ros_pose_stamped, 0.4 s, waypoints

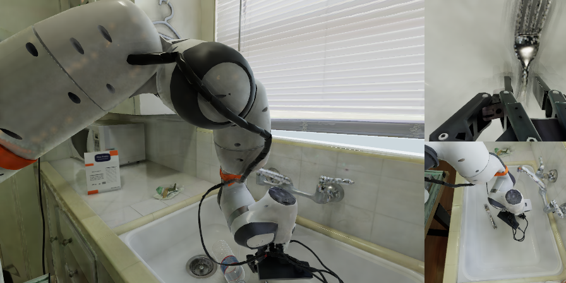R 629 16 19, 20 24 -95, -81 59 -2, 27. Camera 130 -351 567, 59 79 -18, 80 -60 1
pose: {position: {x: 0.6294, y: 0.0163, z: 0.0190}, orientation: {x: -0.450, y: 0.879, z: 0.062, w: 0.145}}
gripper: {position: 0.0275}

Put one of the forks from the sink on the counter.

pose: {position: {x: 0.6276, y: 0.0155, z: 0.0210}, orientation: {x: -0.451, y: 0.879, z: 0.062, w: 0.144}}
gripper: {position: 0.0243}
